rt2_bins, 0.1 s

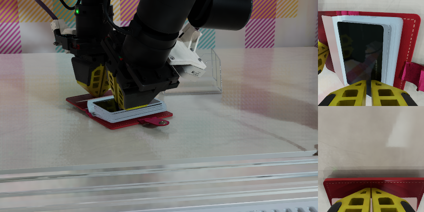R 290 69 20, 0 1 -100, 49 -87 -1, 0. L 193 31 32, 50 27 -82, -72 -39 -57, 5. Camera -373 65 197, 94 -14 -30, -14 -99 0

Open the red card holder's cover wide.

0 128 128 130 128 128 128 255 128 128 128 128 128 128 242
